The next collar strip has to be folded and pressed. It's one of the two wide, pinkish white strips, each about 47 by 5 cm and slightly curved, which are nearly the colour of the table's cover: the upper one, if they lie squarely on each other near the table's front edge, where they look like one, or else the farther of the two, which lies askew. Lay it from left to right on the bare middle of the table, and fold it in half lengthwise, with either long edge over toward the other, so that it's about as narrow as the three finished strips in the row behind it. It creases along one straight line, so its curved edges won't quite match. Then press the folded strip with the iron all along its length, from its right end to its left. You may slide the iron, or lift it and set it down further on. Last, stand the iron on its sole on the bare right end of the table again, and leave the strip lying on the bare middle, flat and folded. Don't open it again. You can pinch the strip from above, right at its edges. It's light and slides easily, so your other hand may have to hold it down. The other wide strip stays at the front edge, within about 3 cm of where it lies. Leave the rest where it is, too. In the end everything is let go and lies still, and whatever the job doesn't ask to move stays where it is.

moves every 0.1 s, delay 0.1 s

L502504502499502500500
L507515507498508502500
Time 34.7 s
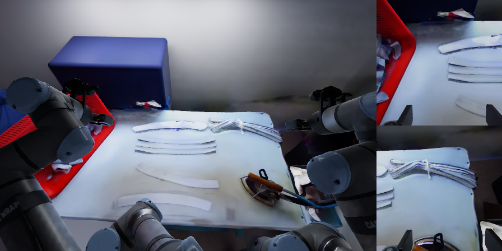C551 R603635352503588548600500494088 L416635360500588547600503495088

L517532513495517504500
L530554520492528507500
L546577524490540510500
L564598524487551512500
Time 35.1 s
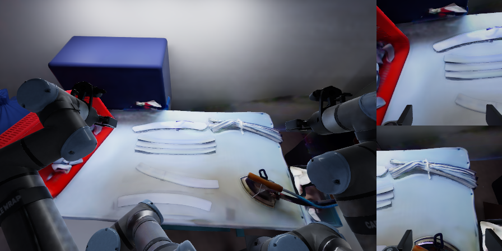C551 R603635352503588548600500494088 L420643363504590543598506479088

L582616518486560514500
L569594511489548511500
L580602501489553513500
L589610487489557514500
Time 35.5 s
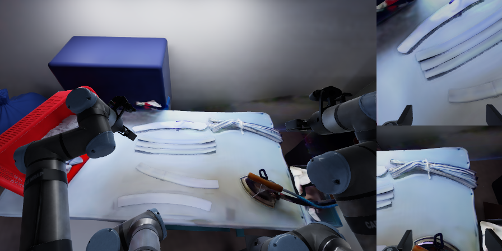C551 R603635352503588548600500494088 L437668368511595529578510438088

L572588485491546511500
L580598471490552512500
L582601457490556513500
L565581462492545511500
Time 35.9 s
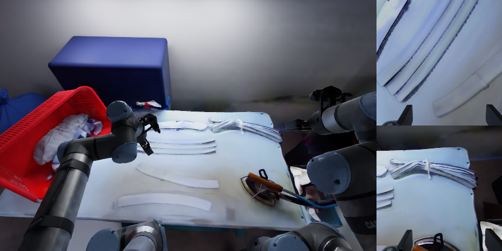C551 R603635352503588548600500494088 L457691365511598516544510411088

L566584451492548511500
L561582443492548511500
L556580437493548511500
L547571439493544510500
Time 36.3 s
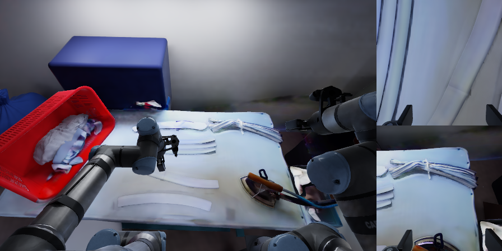C551 R603635352503588548600500494088 L473712353506600506504505400088

L534554450495534508500
L522535465497523505500
L512520479498513503500
L506511489499507502500
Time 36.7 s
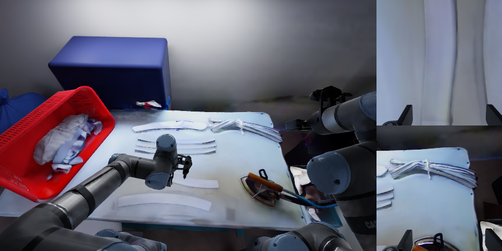C551 R603635352503588548600500494088 L482724342501600501477501403088

L503505494499503501500
L501503497
L500502498
hold
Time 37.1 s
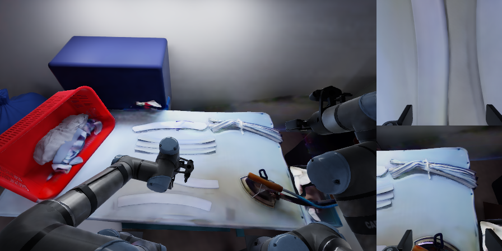C551 R603635352503588548600500494088 L482725341500600500474500403088

hold
hold
hold
hold
L500500501500500500460
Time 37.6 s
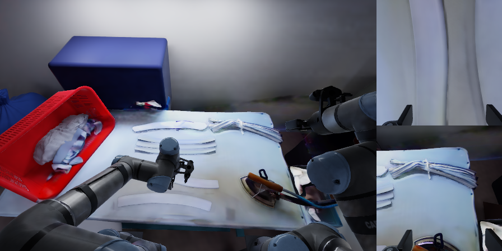C551 R603635352503588548600500494088 L482725341500600500474500403088

L500501501500500500460
L500502501500500500460
L500503502
L501503502501500500460
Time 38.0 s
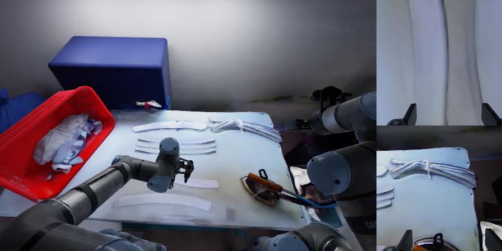C551 R603635352503588548600500494088 L482726341500600500474500403063

L501504501501500500466
L500504501500500500481
L500504500500500500481
L500504500500500500484
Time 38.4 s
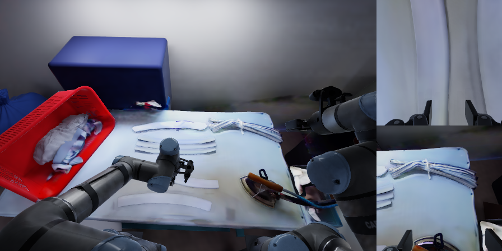C551 R603635352503588548600500494088 L482727341500600500474500403035

L500504500500501500494
L501504501
L501504501
L501504501
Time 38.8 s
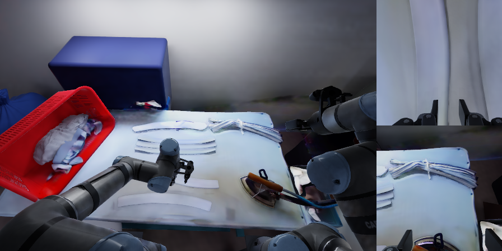C551 R603635352503588548600500494088 L482728341500600500474500404029

L500504501
L500504500
L500504500
L500505500
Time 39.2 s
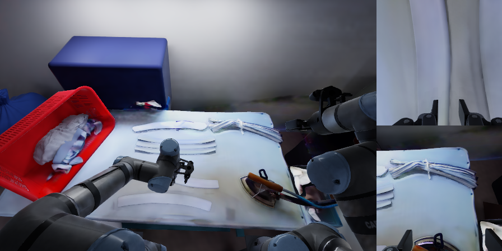C551 R603635352503588548600500494088 L482729342500600500473500404029

L500505501
L500505501
L500504501
L501504501
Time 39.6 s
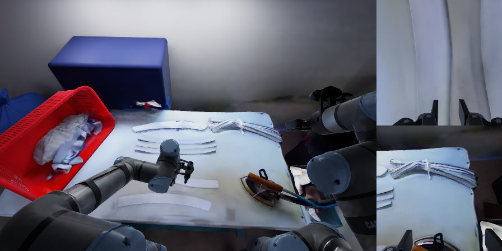C551 R603635352503588548600500494088 L482730342500600500473500404029

L501504501
L501504501
L500504500
L500504500
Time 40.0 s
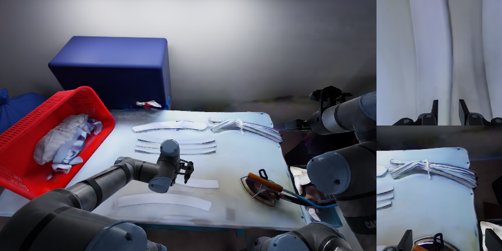C551 R603635352503588548600500494088 L483731342500600500473500404029

L500504500
L500504500
L500504501
L501504501
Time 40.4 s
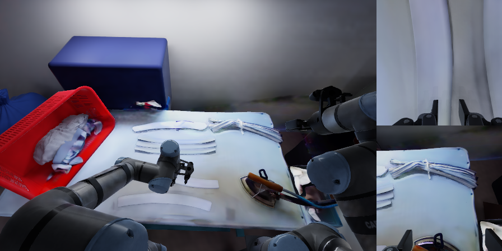C551 R603635352503588548600500494088 L483732342500600500473500404029

L501504501
L501504501
L500504500
L500504500
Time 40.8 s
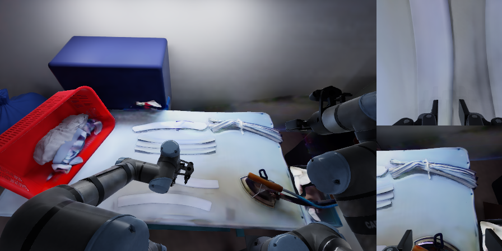C551 R603635352503588548600500494088 L483733342500600500473500404029

L500504500
L500504500
L500504500
L500504500
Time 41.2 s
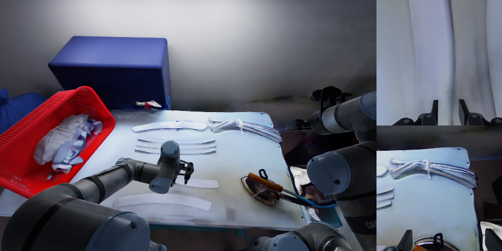C551 R603635352503588548600500494088 L483734342500600500473500404029

L500504500
L500504500
L500504500
L500504500
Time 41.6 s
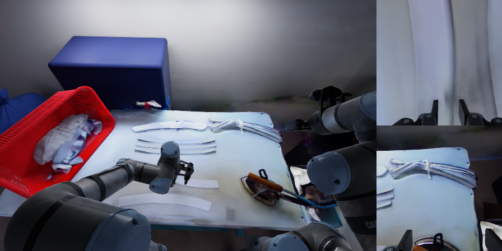C551 R603635352503588548600500494088 L483735342500600500473500404029

L500504500
L501504500
L501504500
L501503500
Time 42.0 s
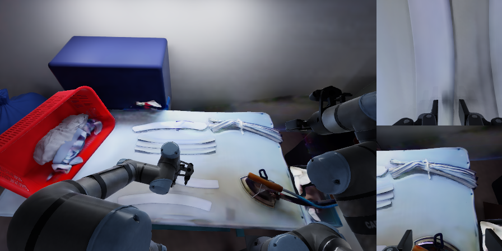C551 R603635352503588548600500494088 L483735343500600500473500404029

L500503500
L500502500
L500502500
L500502500
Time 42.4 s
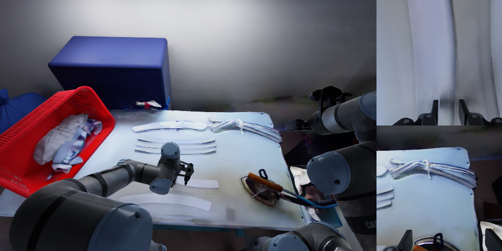C551 R603635352503588548600500494088 L483736343500600500473500404029

L500502500
L500502500
L500502500
L500502500
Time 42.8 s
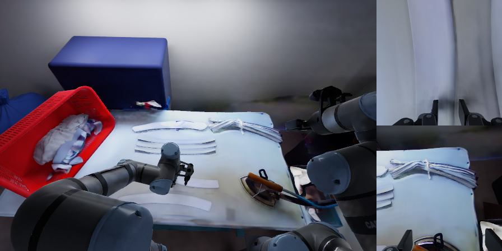C551 R603635352503588548600500494088 L483737343500600500473500404029

L500502500
L500502500
L500502500
L500502500
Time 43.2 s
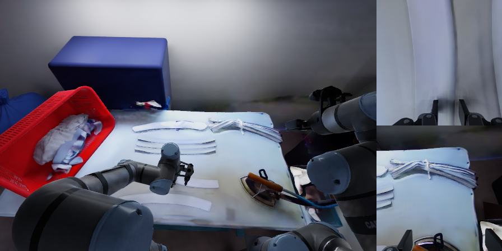C551 R603635352503588548600500494088 L483737343500600500473500404029

L500502500
L500502500
L500502500
hold
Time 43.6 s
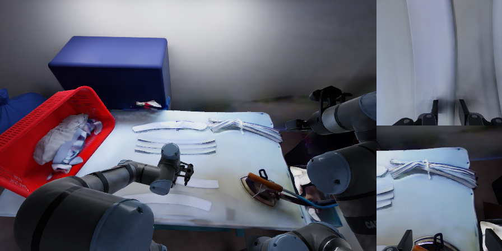C551 R603635352503588548600500494088 L483738343500600500473500404029

L500502500
L500500500
hold
L500499499
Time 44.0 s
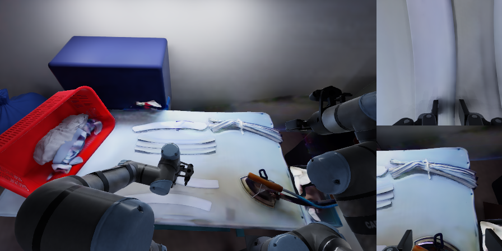C551 R603635352503588548600500494088 L483738343500600500473500404029

L500498499
L500497499
L500496499
L500495500
L500496501
L500496501
L500497501
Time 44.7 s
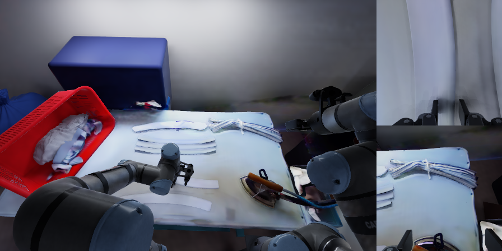C551 R603635352503588548600500494088 L483737342500600500473500404029

L500498501
L500498501
L501498501
hold
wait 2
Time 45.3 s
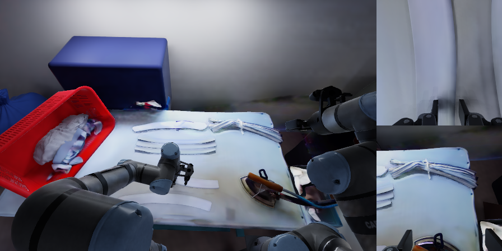C551 R603635352503588548600500494088 L483737343500600500473500404029

L500500500500500500472
L500500500500500500472
L500501500500500500472
hold
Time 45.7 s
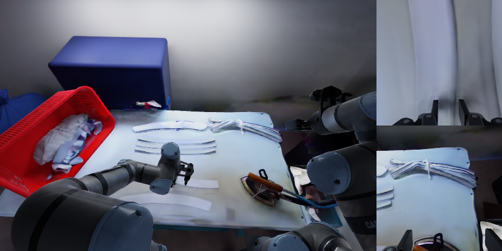C551 R603635352503588548600500494088 L483736343500600500473500404020

L500501500500500500481
L500501500500500500492
L500501499500500500492
L500501499500500500492
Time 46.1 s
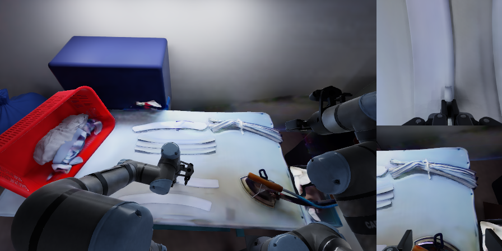C551 R603635352503588548600500494088 L483737343500600500473500404009

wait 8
L499495500493498502492
L499491500485497504492
L499488500479494506492
L499486499474491507492
